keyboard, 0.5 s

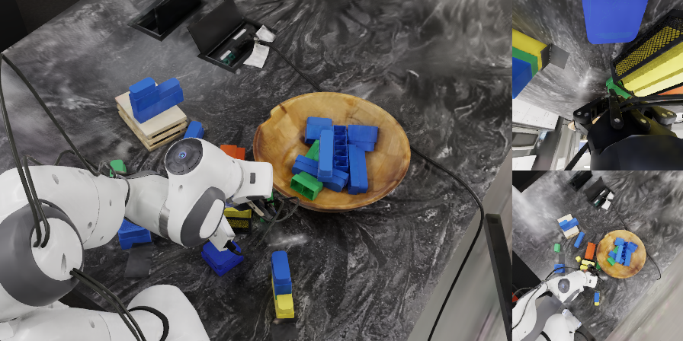R 23 1017 741, 41 86 31, -60 0 80, 0. Camera 1070, 0 77 64, 100 0 0

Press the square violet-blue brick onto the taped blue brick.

> a13 r18 w21
